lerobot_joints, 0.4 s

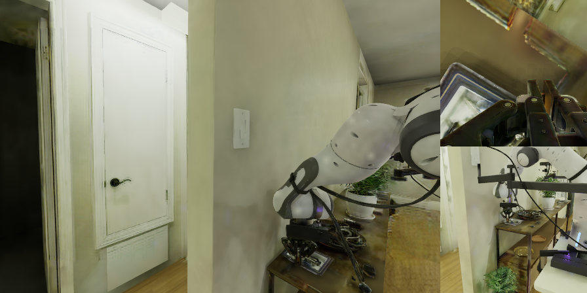R joints 13 50 -37 -101 44 139 13, 609 -228 47, 2 -1 -100, 87 49 2, 10. Camera 361 479 531, 69 -72 -5, -72 -69 1
{"j1.pos": 13.1, "j2.pos": 50.1, "j3.pos": -36.6, "j4.pos": -101.3, "j5.pos": 44.0, "j6.pos": 138.8, "j7.pos": 12.8, "grip.pos": 11}

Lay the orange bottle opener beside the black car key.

{"j1.pos": 15.1, "j2.pos": 47.1, "j3.pos": -38.0, "j4.pos": -105.2, "j5.pos": 42.8, "j6.pos": 138.1, "j7.pos": 12.5, "grip.pos": 0}
